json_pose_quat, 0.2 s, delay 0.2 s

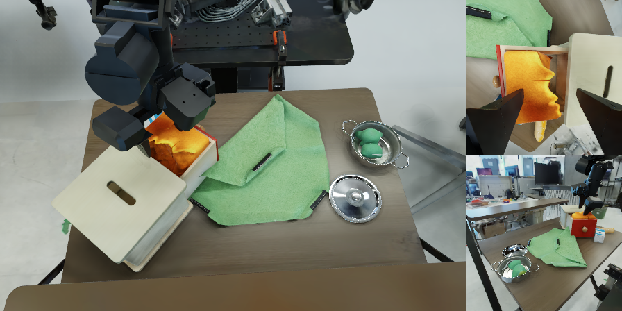R 523 -78 126, 28 -4 -96, 78 -58 25, 70. Camera 776 36 563, -45 0 -89, 0 100 0
{"arm": {"position": [0.523, -0.078, 0.126], "rotation": [0.083, 0.880, 0.453, 0.115], "gripper": 0.070}}

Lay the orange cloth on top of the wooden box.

{"arm": {"position": [0.518, -0.076, 0.122], "rotation": [0.095, 0.880, 0.450, 0.120]}}
